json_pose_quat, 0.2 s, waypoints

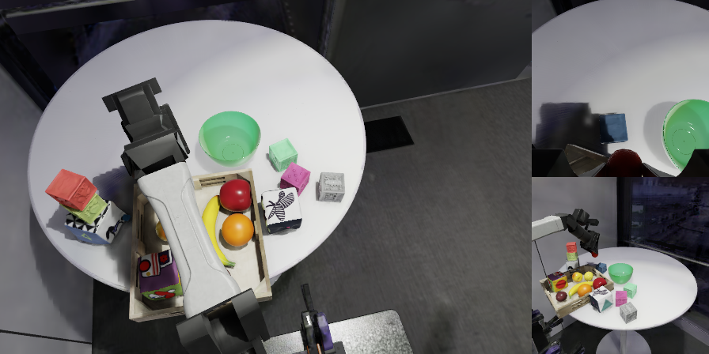R 576 109 172, 72 12 -69, 21 -98 5, 37. Camera 150 1 766, 47 -12 -88, -25 -97 0
{"arm": {"position": [0.576, 0.109, 0.172], "rotation": [0.018, -0.912, -0.106, -0.396], "gripper": 0.037}}

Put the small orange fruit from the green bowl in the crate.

{"arm": {"position": [0.549, 0.142, 0.164], "rotation": [0.052, -0.905, -0.182, -0.381], "gripper": 0.031}}
